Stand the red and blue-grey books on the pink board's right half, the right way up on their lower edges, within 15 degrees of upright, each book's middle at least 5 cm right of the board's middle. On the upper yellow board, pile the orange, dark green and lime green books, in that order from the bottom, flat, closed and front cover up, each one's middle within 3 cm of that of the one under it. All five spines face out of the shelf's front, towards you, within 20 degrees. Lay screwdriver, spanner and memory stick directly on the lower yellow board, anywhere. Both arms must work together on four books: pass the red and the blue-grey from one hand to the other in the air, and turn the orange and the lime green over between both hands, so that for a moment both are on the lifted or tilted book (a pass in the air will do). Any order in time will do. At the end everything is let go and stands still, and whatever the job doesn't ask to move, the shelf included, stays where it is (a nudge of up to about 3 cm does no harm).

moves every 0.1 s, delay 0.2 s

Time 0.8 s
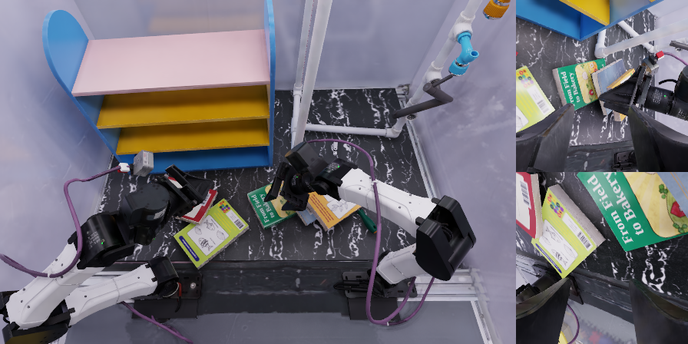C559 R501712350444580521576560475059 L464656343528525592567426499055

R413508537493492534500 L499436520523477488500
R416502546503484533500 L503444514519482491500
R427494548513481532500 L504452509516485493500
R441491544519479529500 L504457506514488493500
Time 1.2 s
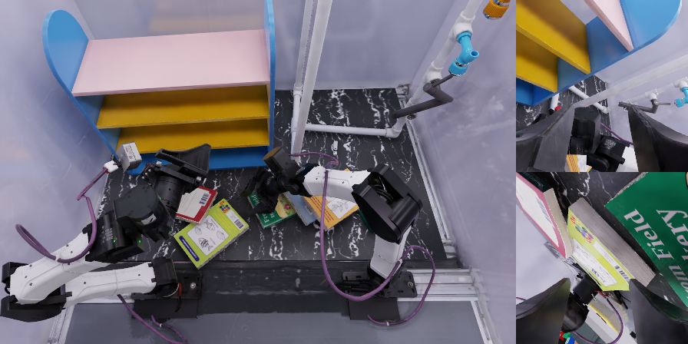C559 R478728357427568506562569462059 L466635350509494599557419490055

R464492531518484522500 L504461504513490494500
R480500519514489515500 L503463503512491495500
R489496509510493511500 L504466502511493496500
R493495507508496507500 L504469501510494496500
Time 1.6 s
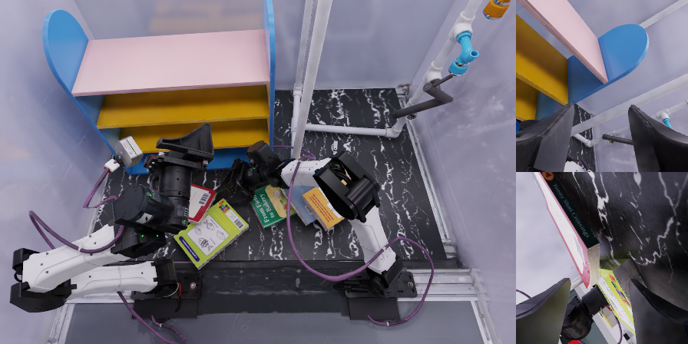C559 R465731367415553501551582477058 L467624352498483599554417487055

R494496506506497505500 L502477499508496498500
R496497505505497504500 L499483497506498498500
R496497505504498504500 L496486496504500498500
R496496505504498503500 L496489496503501499500
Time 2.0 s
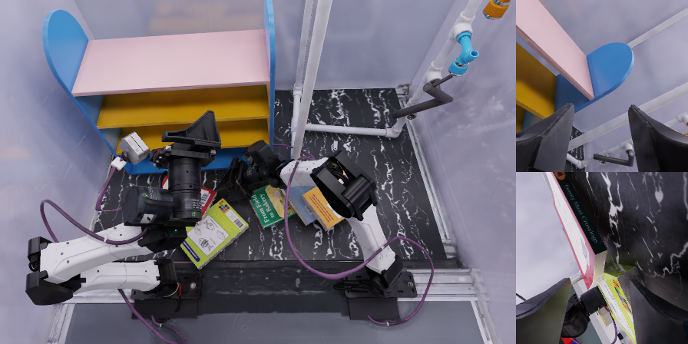C559 R464730368413549501548586481058 L470618354490476597552416484055

R497497504503498503500 L499492496
R497497504503499502500 L500493497
R498497504 L501494497
R499497503 L502496498
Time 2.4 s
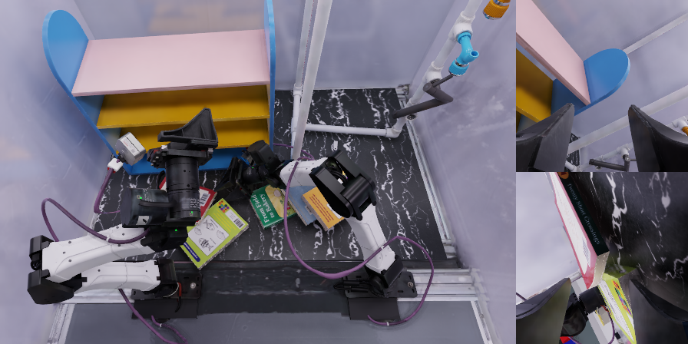C559 R463730368412547500547587484058 L468616354489475596551415484055

R499497502 L503498498
R500497502 L504499499
R500497502 L503499500
R500497502 L503499500
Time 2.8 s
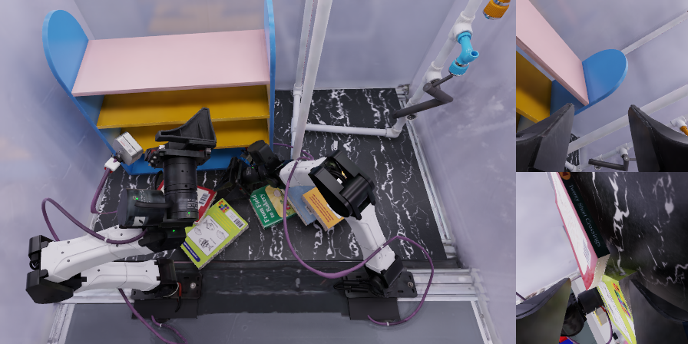C559 R463730368412547500546588485058 L468615353490475596551416483055

R500497502 L502499500
R500497502 L502499500
R499497501 L502500500
R499497500
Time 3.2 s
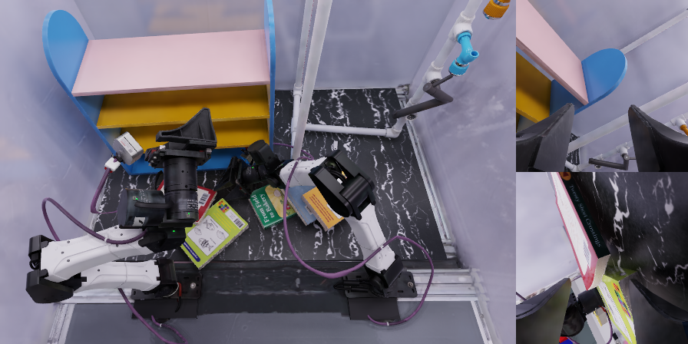C559 R463730369412547500546588485058 L468615353490474596551416482055

R499498500
R499498500
R499498500
R499498500
